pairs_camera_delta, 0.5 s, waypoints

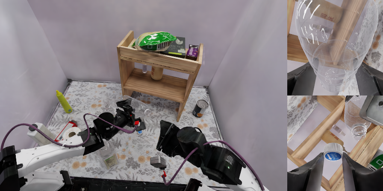R 79 124 597, -57 -16 81, -61 -58 -54, 29. L -52 48 706, 67 -51 54, 25 84 48, 55. Camera 866, 3 -66 -75

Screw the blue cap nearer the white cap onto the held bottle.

R: position x=-20 y=-29 z=-26 rotation rx=+5.3 ry=-3.9 rz=-0.1 grip=-29 | L: rotation rx=+0.1 ry=+0.1 rz=-0.1 grip=-40
